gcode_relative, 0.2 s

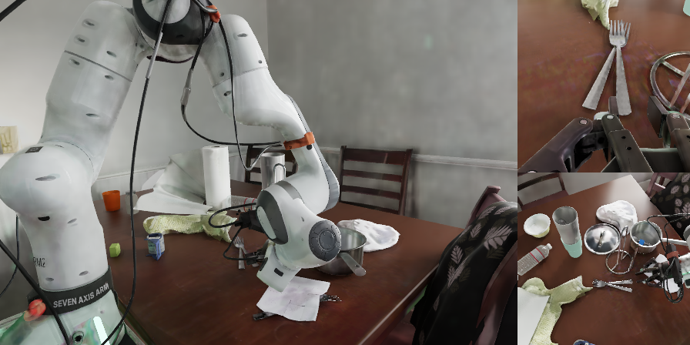R 421 -58 45, 32 82 -47, 93 -36 0, 34. Camera -122 -620 443, 69 70 -21, 71 -71 -4

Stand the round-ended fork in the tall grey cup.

G91 G1 X7.0 Y17.6 Z-15.5 A0.0 B0.0 C0.0 S33.7
